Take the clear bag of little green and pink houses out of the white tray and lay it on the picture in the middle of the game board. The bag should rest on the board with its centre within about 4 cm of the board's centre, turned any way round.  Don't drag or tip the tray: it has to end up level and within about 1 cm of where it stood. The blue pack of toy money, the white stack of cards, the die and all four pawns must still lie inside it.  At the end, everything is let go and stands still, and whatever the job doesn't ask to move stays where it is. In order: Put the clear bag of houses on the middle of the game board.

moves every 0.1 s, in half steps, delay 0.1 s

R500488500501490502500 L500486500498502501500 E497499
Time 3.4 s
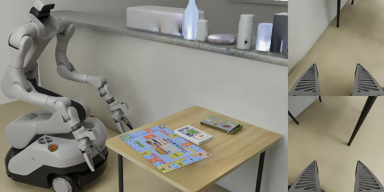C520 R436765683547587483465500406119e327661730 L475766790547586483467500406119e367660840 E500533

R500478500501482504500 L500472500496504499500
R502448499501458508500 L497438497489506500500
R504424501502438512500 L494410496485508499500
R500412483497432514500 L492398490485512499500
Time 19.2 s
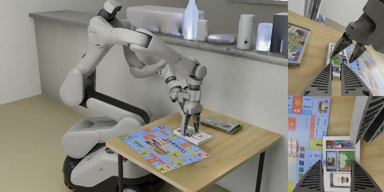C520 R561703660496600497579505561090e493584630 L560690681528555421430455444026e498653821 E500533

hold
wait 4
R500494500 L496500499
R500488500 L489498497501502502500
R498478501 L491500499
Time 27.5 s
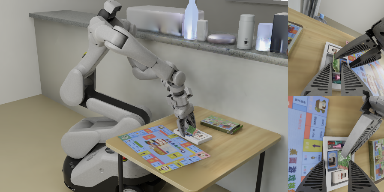C520 R559700660528594521574465558072e466579616 L562699668528555421430455444023e504653812 E500533

R497502497498498501514 L505500496
R497500497498498501511 L502496499
R497484497498500501507 L502494499500500500488
R497466499 L501492502500500500487
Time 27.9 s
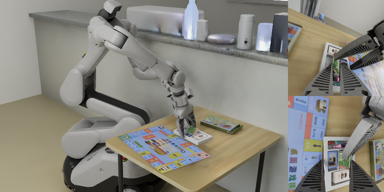C520 R558699660527594521574466558081e465578616 L563699668528555421430455444010e504653811 E500533

R510436491 L503488501
R517414482 L506488505
R531394472 L508476506
R540382460 L509468508
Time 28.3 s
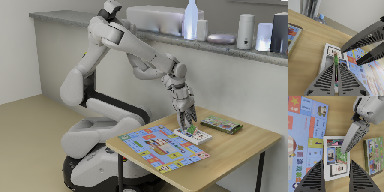C520 R560685656526594520574467558081e464574616 L564696668528555421430455444006e505653811 E500533

R540394460e503484501 L511462507500500500507
R535412464e509492501 L511462507
R515458481 L506476505
R504486492 L501490502
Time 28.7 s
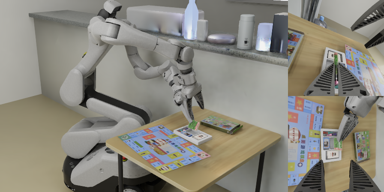C520 R566669650527594520574466558081e464571616 L565690669528555421430455444006e506652811 E500533

R503494501
R503494501
R503494501
R503494501
R503494501
hold
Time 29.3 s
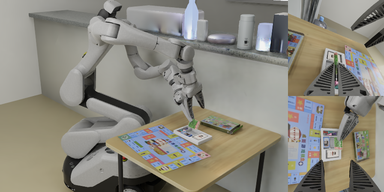C520 R567668650527594520574466558081e464571616 L565689670528555421430455444006e506652811 E500533

hold
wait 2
L487498491499502503500
L475496480499504503500
L440494456499512503500
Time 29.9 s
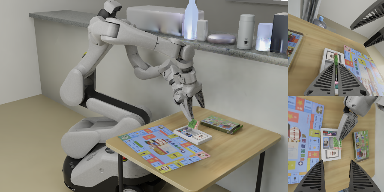C520 R567668650527594520574466558081e464571616 L563689668527555421430454445006e506653809 E500533

L408492432497518505500
L403494423495518506500
L403500423495518506500
L408508426497518505500
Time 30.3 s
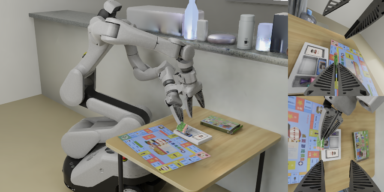C520 R567668650527594520574466558081e464571616 L543688654514554417425450455006e505654802 E500533

L410512425497516505500
L423520434497514503500
L434526443497512503500
L457532461
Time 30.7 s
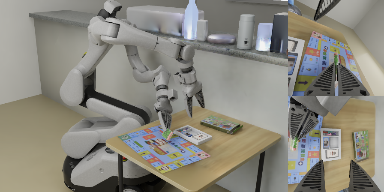C520 R567668650527594520574466558081e464571616 L525693640503553415423447465006e505654794 E500533

L470534472
L485530486
L492524494
L497516499
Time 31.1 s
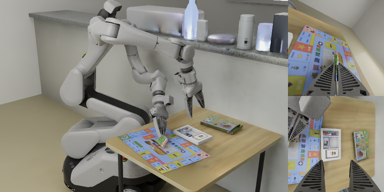C520 R567668650527594520574466558081e464571616 L522698637503552415423447465006e505655792 E500533

L496510499
L498506501
L498506501
L498506501
L498506501
L498504501
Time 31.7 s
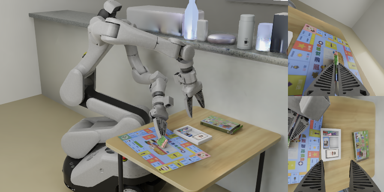C520 R567668650527594520574466558081e464571616 L522698637503552415423447465006e504655792 E500533

hold
hold
hold
L500502500500500500519
L500502500500500500519
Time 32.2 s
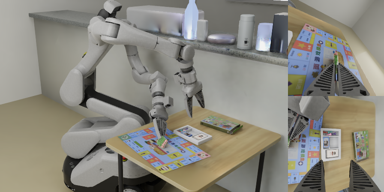C520 R567668650527594520574466558081e464571616 L522699637503552415422447465018e504655792 E500533

L501500502500500500532
L499498503500500500523
L499492511500500500519
L500486519500500500509
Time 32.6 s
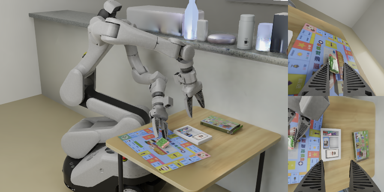C520 R567668650527594520574466558081e464571616 L521698638503552415422447465048e504655794 E500533

L503472537500500500505
L501462550
L499450557
L497440558
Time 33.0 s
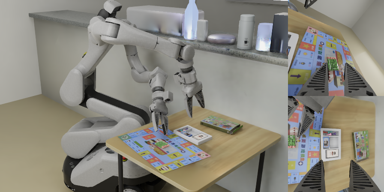C520 R567668650527594520574466558081e464571616 L522690647503552415423447465051e502656799 E500533

L496442547
L495450537
L498472520
L499490504e506498506
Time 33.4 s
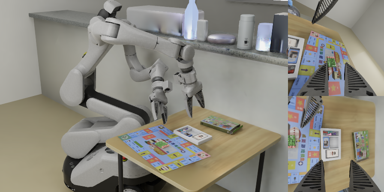C520 R567668650527594520574466558081e464571616 L522681654503552415422447465051e500656803 E500533

Le508496506
L503498501
hold
L500496500
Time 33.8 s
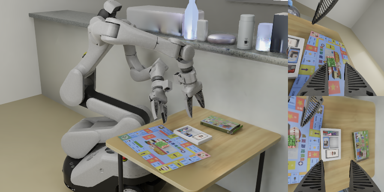C520 R567668650527594520574466558081e464571616 L521681654503552415422447465051e501656803 E500533

hold
hold
hold
hold
hold
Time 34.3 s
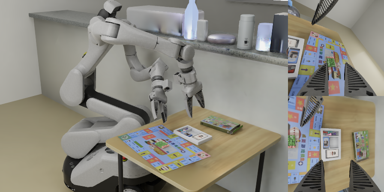C520 R567668650527594520574466558081e464571616 L521681654503552415422447465051e501656803 E500533

hold
hold
hold
hold
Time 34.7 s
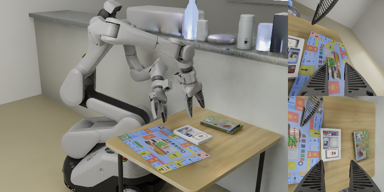C520 R567668650527594520574466558081e464571616 L521681654503552415422447465051e501656803 E500533

hold
hold
hold
hold
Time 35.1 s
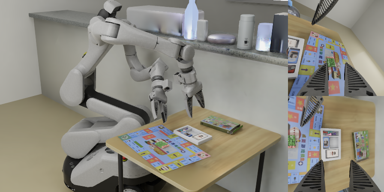C520 R567668650527594520574466558081e464571616 L521681654503552415422447465051e501656803 E500533

done
